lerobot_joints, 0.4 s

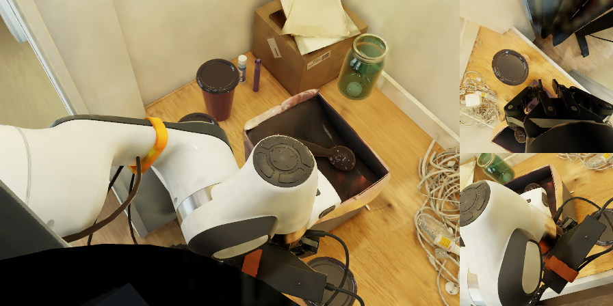R joints -14 11 14 -125 -6 140 -53, 573 3 192, 8 -2 -100, -85 52 -8, 32. Camera 428 -200 958, 13 48 -87, 96 -27 0
{"j1.pos": -13.7, "j2.pos": 11.0, "j3.pos": 14.4, "j4.pos": -125.3, "j5.pos": -6.4, "j6.pos": 140.2, "j7.pos": -52.9, "grip.pos": 36}

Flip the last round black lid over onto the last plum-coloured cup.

{"j1.pos": -18.8, "j2.pos": 14.8, "j3.pos": 13.5, "j4.pos": -121.2, "j5.pos": -8.1, "j6.pos": 141.0, "j7.pos": -73.8, "grip.pos": 36}
